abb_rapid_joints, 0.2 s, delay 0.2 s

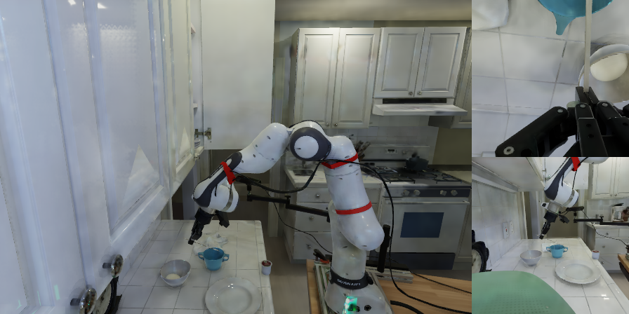R joints 11 16 -19 -127 54 161 -73, 625 -93 140, 44 13 -89, -31 95 -1, 4. Camera 261 850 758, 17 -96 -23, -99 -17 0
MoveAbsJ [10.9,16.5,-18.8,-126.9,53.8,161.0,-73.4], vmax, fine, tool0;
g_MoveTo 4.5;

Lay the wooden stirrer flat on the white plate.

MoveAbsJ [26.1,11.3,-29.6,-133.0,23.2,154.0,-40.2], vmax, fine, tool0;
g_MoveTo 0.5;
